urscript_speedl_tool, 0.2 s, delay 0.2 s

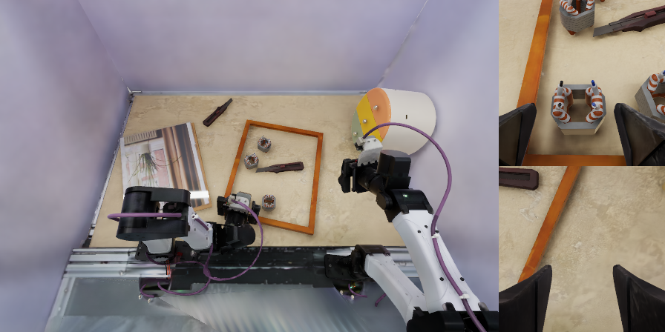R 325 697 346, -13 67 73, 98 -2 19, 59. L -25 805 307, 21 21 95, 98 3 -22, 78. Camera 856, 0 88 48, 100 0 0

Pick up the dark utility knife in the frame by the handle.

speedl(in_tool([0.013, -0.032, 0.076, 0.39, -0.20, -0.50]), a=5) # right
rq_move(83) # right
speedl(in_tool([0.060, 0.029, -0.011, -0.38, -0.25, -0.42]), a=5) # left
rq_move(27) # left
